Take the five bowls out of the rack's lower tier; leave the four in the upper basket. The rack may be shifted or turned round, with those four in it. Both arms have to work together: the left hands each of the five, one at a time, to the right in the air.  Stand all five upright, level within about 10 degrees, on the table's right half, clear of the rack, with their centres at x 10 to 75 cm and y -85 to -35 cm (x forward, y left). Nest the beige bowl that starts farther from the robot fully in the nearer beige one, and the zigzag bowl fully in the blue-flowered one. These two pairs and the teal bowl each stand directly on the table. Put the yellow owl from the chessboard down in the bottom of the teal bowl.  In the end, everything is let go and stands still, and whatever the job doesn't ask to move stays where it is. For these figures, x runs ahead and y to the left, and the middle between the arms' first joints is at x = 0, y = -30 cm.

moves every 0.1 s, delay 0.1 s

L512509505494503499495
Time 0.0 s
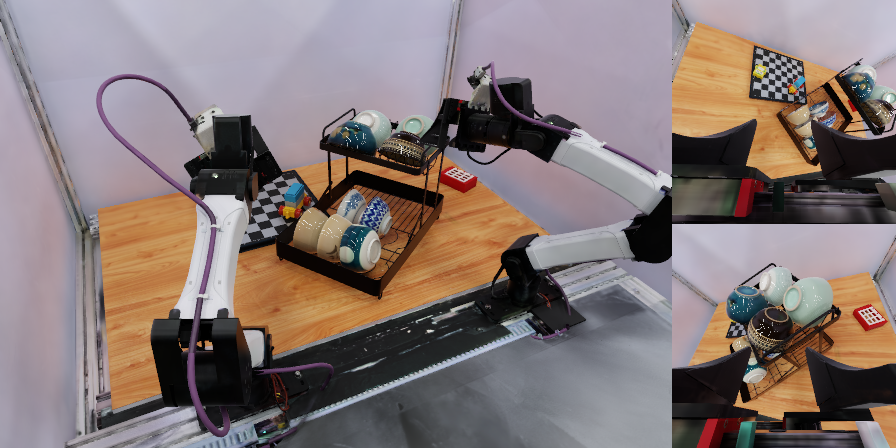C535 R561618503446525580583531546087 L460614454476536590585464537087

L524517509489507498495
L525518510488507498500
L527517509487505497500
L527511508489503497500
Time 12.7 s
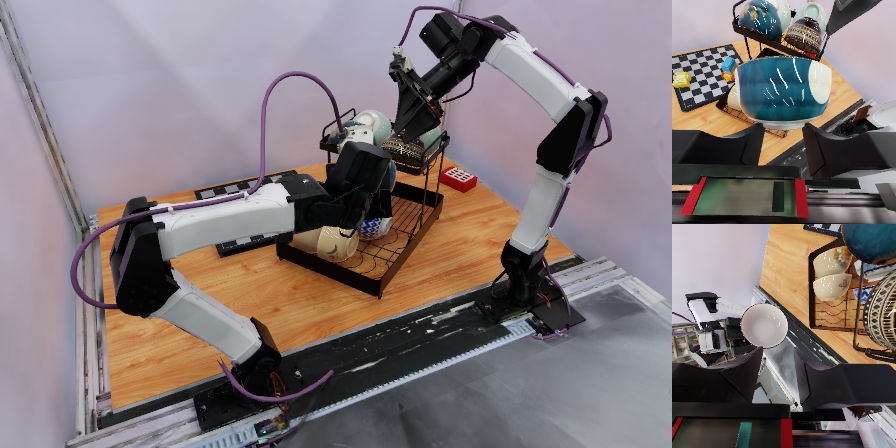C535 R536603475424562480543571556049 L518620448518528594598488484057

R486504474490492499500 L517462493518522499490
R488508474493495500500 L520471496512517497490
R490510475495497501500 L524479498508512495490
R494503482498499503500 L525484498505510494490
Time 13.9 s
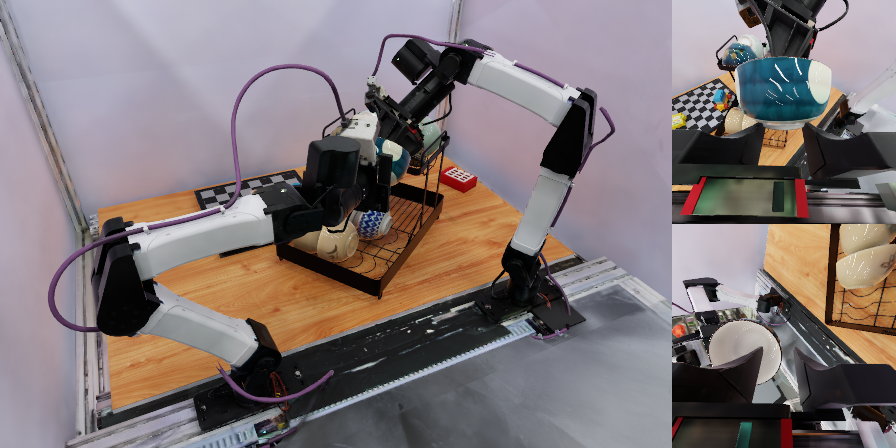C535 R527612463429562467542575551049 L521611446539513591592495462057

R500497494502500503500 L500498500
R501495496502500503500
R502494497
R503495497
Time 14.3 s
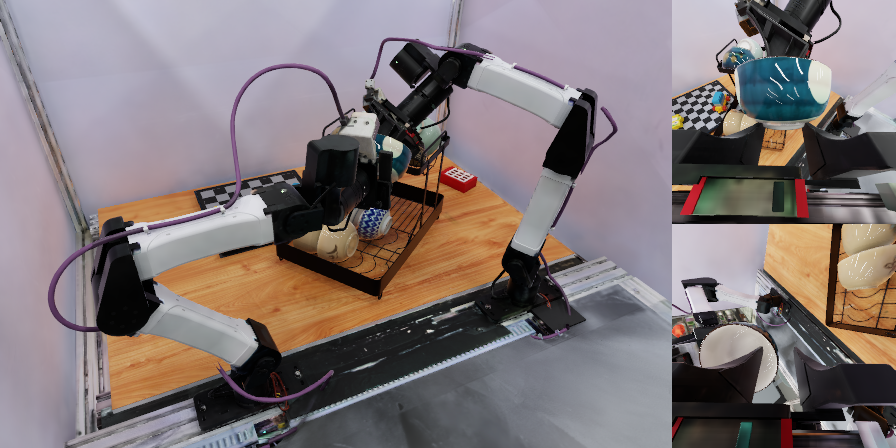C535 R526613462429562467541575551049 L521610446539511591592494462057

R503495496
R503495496
R502497497
hold
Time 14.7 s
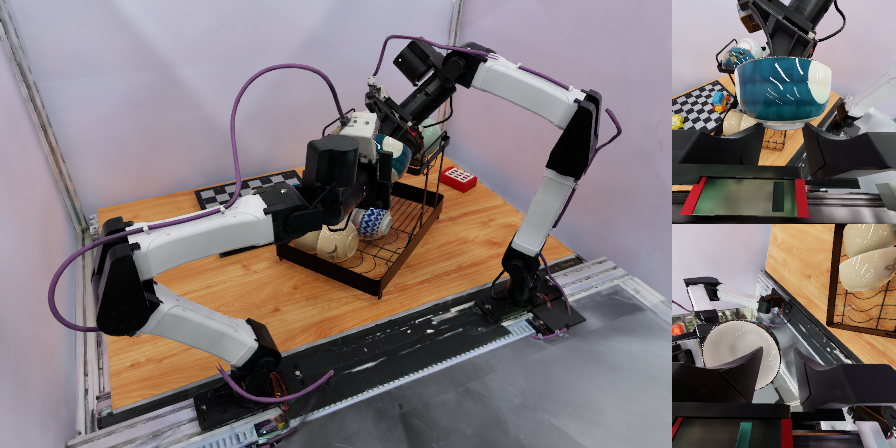C535 R527611462427561468540575552049 L521610446539511591592494462057

hold
R499502501
hold
hold
R499501501499500499460
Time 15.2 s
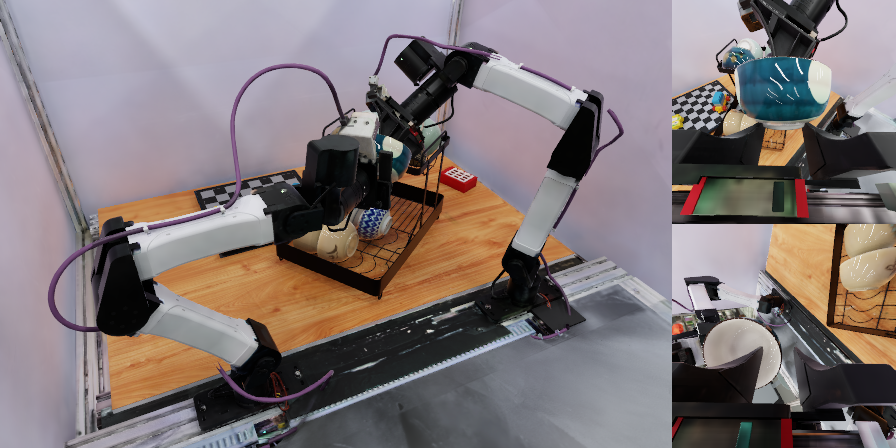C535 R527611461427561468540575553049 L521610446539511591592494462057

R499501501499500499460
R499501501499500499464
R499500499499500500491
R499499498
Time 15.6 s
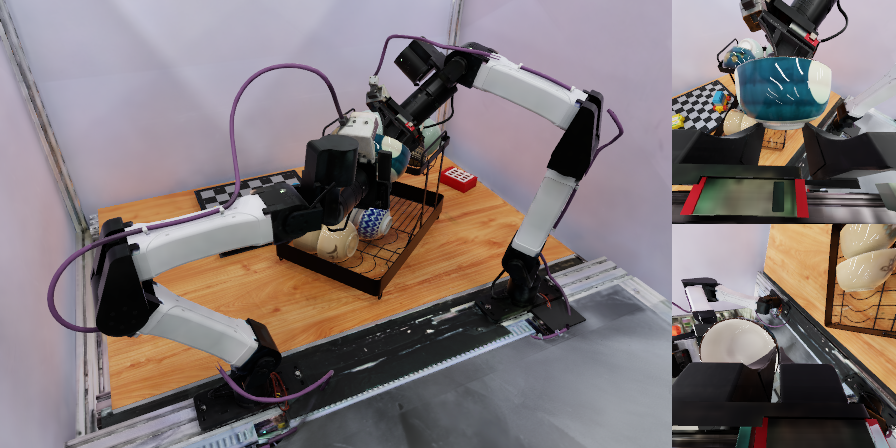C535 R527612462427562470541574553005 L521610446539511592592493462057

R499499498
R499499498
R499499498 L500500500500500501522
R499499498 L500500500500500501522
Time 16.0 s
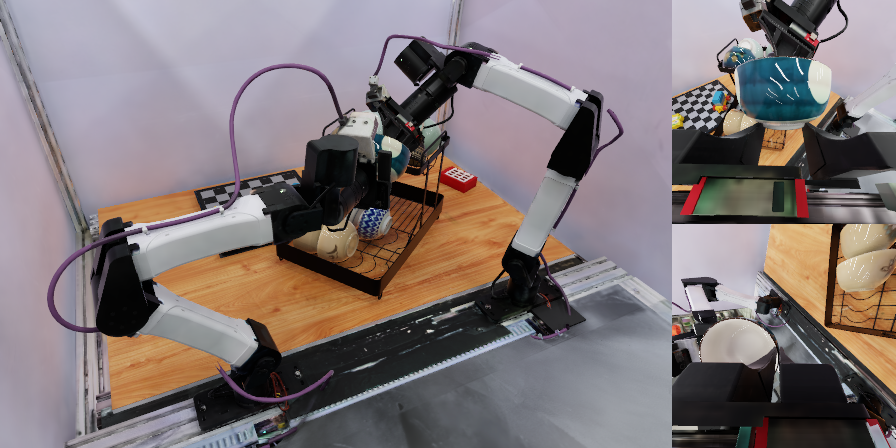C535 R527612462427561469540575553004 L521610446538511592592493462059

L501500500500500500519
hold
hold
hold
